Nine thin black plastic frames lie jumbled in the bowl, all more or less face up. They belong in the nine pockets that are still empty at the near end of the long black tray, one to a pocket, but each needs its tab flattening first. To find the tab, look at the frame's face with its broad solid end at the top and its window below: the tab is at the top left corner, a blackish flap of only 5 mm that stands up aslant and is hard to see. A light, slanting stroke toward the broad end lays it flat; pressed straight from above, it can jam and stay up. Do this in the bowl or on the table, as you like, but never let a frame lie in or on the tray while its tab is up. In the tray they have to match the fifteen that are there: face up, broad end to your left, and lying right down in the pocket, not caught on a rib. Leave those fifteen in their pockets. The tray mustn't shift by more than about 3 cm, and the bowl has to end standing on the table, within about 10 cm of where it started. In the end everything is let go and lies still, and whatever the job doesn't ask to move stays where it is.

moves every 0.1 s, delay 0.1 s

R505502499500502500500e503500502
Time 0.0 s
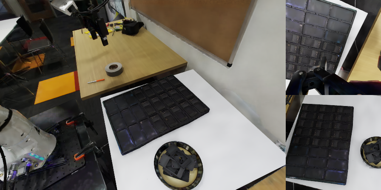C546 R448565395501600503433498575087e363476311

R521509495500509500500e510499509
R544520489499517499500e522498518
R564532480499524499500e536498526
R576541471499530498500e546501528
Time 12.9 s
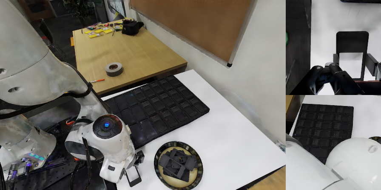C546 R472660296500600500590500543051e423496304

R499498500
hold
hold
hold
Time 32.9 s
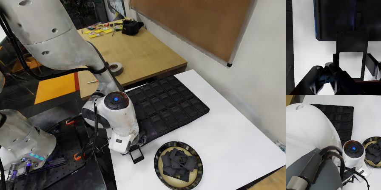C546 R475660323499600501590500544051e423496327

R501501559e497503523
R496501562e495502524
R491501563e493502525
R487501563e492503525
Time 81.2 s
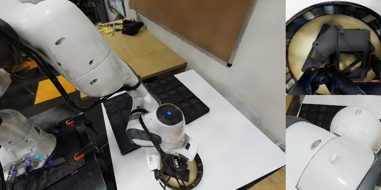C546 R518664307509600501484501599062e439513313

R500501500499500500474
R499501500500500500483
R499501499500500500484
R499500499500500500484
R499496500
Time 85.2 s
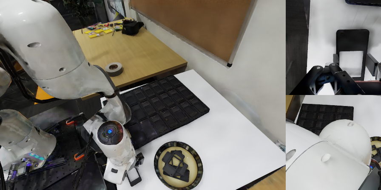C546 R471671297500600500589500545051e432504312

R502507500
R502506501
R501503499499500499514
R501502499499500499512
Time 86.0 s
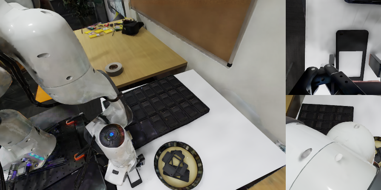C546 R471673297500600500590500544063e434506312

R501491510
R502494519
R501499516
R499501511
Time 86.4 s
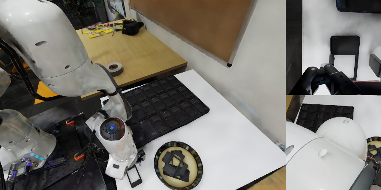C546 R472670303500600500590500544063e433505315

R498501508
R499502512
R500501511
R499503506
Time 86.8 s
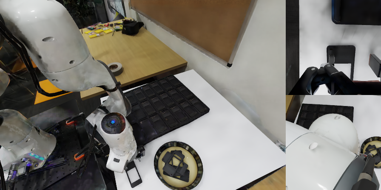C546 R472671306500600500590500544063e433505317

R498505503
R498505503
R499505503
R500504504
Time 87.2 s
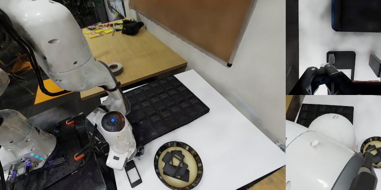C546 R471672308500600500590500544063e434506318

R500505503
R500505502
R500503501
R500503500
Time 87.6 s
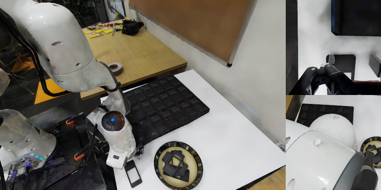C546 R470673309500600500590500544063e434507318

R500503500
R500503500
R500503500
R500503501
R500503501
R500503500
R500498500
R500494501
R501493492
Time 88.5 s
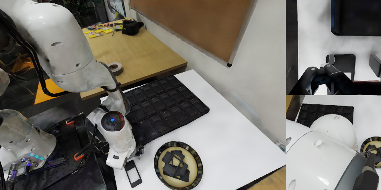C546 R471673309500600500590500544063e434506317

R501494484
R501498477
R501499478
R502500483
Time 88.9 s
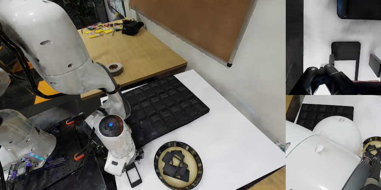C546 R471671302500600500590500543063e433505315

R501502485
R501505492
R501508497
R502508502
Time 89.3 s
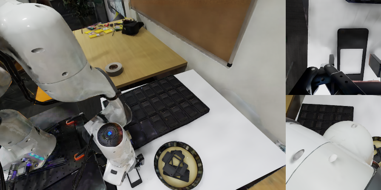C546 R471672297500600500590500544063e434506311

R502506501
R501503500500501500472
R501501500500501500472
R501501500500500500474
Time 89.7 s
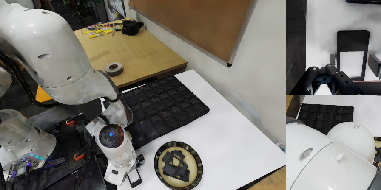C546 R471674297500600500590500543051e435507311

R501501500500500500484
R501501500500500500484
R501501500500500500484
R501490500
R501479500
R499463501
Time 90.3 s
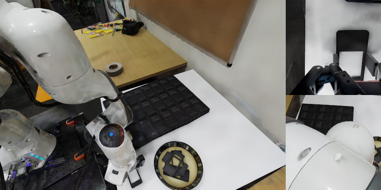C546 R472671297500600500590500543051e432504313

R497457502
R496473501
R497492500
R497505497
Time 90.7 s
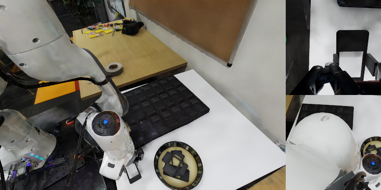C546 R471659298500600500590500543051e424495317

R500502498
hold
hold
hold
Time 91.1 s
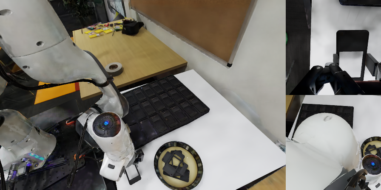C546 R472660297500600500590500543051e424496318

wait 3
R500500502e500500501
R502500509e500500503
R505500519e500500507
R506500529500499500490e499500511
R506501536e499500514
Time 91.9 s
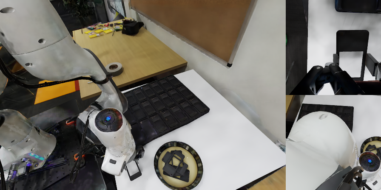C546 R473660304500600500590500544051e424496320

R506501542e499500515
R505500547e498500517
R503500551499500501490e497500518
R500500554e496500519
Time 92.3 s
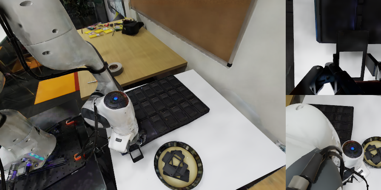C546 R474660321500600500590500544051e423496325

R497500556e495500519
R493500556e495500519
R489500555e494500519
R487500551500499499490e494500517
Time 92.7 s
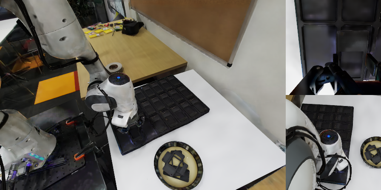C546 R471660347499600500590501545051e421496334

R486499547e493500516
R485499542e494500514
R485500536e494500512
R487500528e495500510
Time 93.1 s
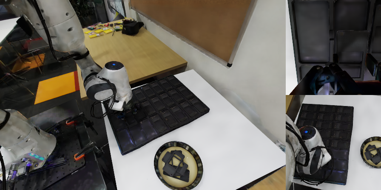C546 R465659363500600500589500546051e418496339

R491500520e497500507
R495500512e498500504
R499500505e500500502
hold
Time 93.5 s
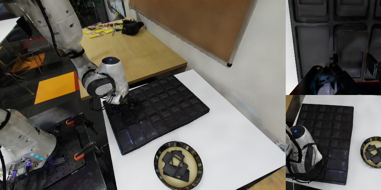C546 R462659371500600500589500545051e417496342

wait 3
R500507500
R500513499
R501515500
R502512501
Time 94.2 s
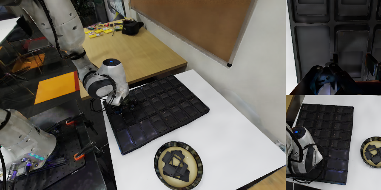C546 R462663370499600500589501545051e419498343

R501506501
R500504501
R501503501500501499514
R501502501500501499512
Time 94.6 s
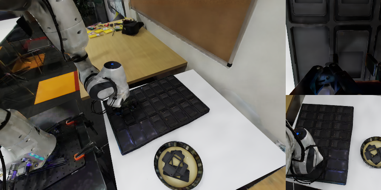C546 R462665371500600500589501545051e420500344

R501501501500500500512
R500501500500500500505
R500490500
R500479500
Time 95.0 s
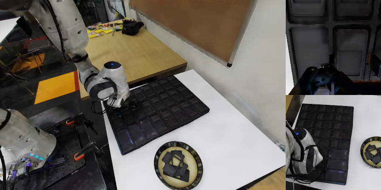C546 R462664371500600499589500545063e419499344

R499467500500507499500
R498464499500514499500
R497480500500509499500
R497495500
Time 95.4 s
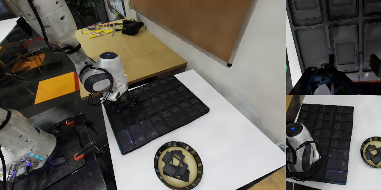C546 R462651371501600500594499533063e412492341

R500504498
R501502500
hold
hold
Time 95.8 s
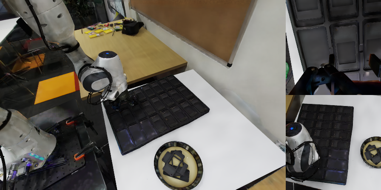C546 R462652371501600500594499533063e411491341

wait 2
R508500496501504500500e504501497
R529500483501513499500e513504490
R557501463502523498500e524510481
R578503440502532498500e534515472
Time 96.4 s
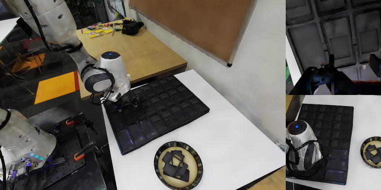C546 R474652363504600501599496514063e415493336

R584503422503537498500e536518463
R580502408503539498500e533519456
R568501399503538497500e527519453
R553501403502534497500e521518455
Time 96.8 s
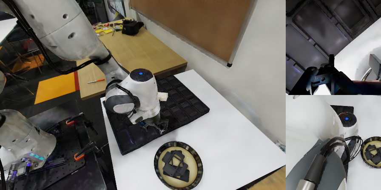C546 R507652324509600501590493457063e427499321

R535501421502526498500e513514463
R519501453502515499500e507509477
R507501485501506500500e503504492
R501502504
